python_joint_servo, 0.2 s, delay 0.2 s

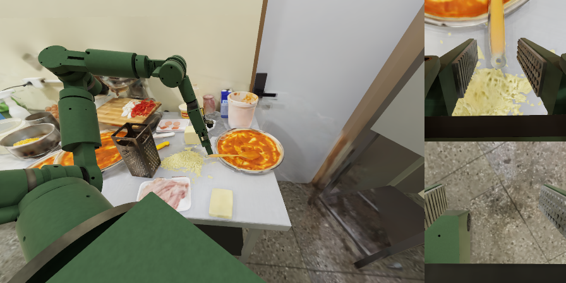R joints 122 -85 71 134 16 -145 -151, 371 -435 -85, 30 -1 -95, 1 -100 1, 85. L joints -54 48 35 -109 -125 70 -6, 488 325 88, 18 -19 -97, -73 -69 0, 41. Torso joints 25. Base. Head 35 38. Camera 99 34 504, 64 45 -62, 57 -82 -1
right.servo_j([2.136, -1.483, 1.247, 2.330, 0.274, -2.535, -2.635])
right.gripper.move(0.085)
left.servo_j([-0.942, 0.831, 0.614, -1.906, -2.189, 1.216, -0.111])
left.gripper.move(0.041)
torso.move(0.025)
base.move(0.000, 0.000, 0.000)
head.move(0.610, 0.661)

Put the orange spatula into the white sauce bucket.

left.servo_j([-0.934, 0.831, 0.614, -1.913, -2.178, 1.204, -0.118])
left.gripper.move(0.043)
head.move(0.609, 0.660)
